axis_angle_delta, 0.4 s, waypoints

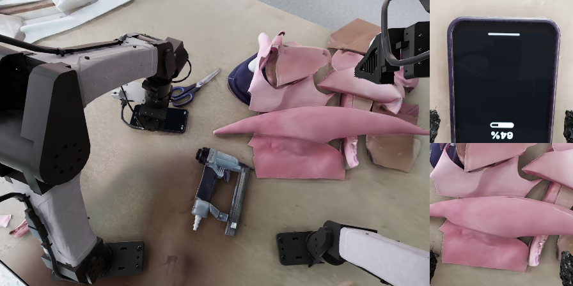R 281 -301 309, 46 1 -89, 3 -100 0, 94. L 375 154 29, 5 30 -95, 99 -15 1, 94. Camera 54 2 566, 38 -4 -92, -5 -100 2

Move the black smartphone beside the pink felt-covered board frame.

left position: 0.1 -0.2 -1.1; rotation: 0.15 0.99 0.00 0.8
